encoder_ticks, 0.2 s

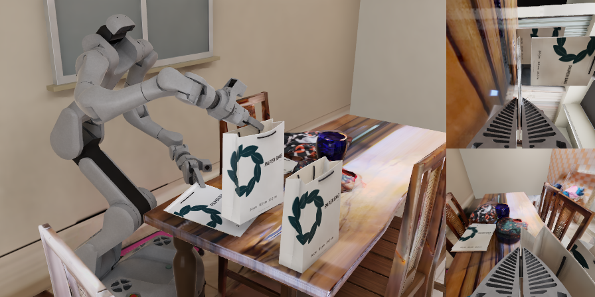R joints 5 -59 -33 -85 38 -40 65, 662 -188 367, 41 74 -53, 87 -49 0, 3. L joints 77 7 11 -100 -79 35 -16, 407 -97 62, 65 -75 -10, 7 -7 100, 6. Camera 1080 -1658 845, -33 88 -34, 94 35 0
2101,1372,1668,1086,2480,1589,2785,3,2925,2129,2173,907,1153,2448,1864,6

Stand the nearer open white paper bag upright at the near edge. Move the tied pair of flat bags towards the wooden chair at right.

2101,1372,1668,1086,2480,1589,2785,1,2825,2074,2210,978,1166,2444,1923,0
